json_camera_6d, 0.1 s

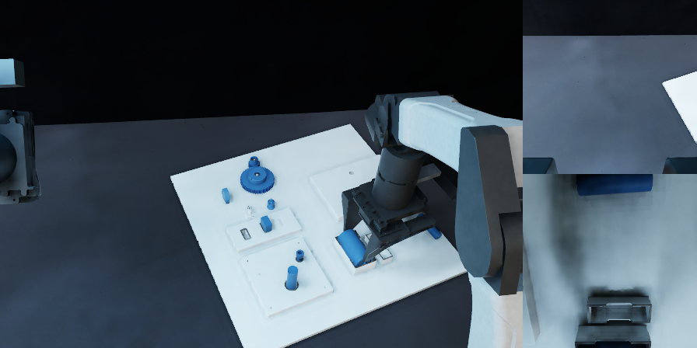R 150 106 825, -1 69 72, 39 67 -63, 55. L -290 21 646, -5 -6 100, 100 -5 5, 23. Camera 709, 1 -69 -72
{"right": {"position": [0.150, 0.106, 0.825], "rotation": [0.920, -0.279, 0.276, 0.393, 0.667, -0.633], "gripper": 0.055}, "left": {"position": [-0.290, 0.021, 0.646], "rotation": [-0.045, -0.997, -0.067, 0.998, -0.048, 0.052], "gripper": 0.023}}

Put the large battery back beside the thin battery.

{"right": {"position": [0.151, 0.087, 0.804], "rotation": [0.916, -0.285, 0.282, 0.401, 0.666, -0.630], "gripper": 0.015}, "left": {"position": [-0.290, 0.021, 0.646], "rotation": [-0.044, -0.997, -0.067, 0.998, -0.048, 0.052], "gripper": 0.023}}
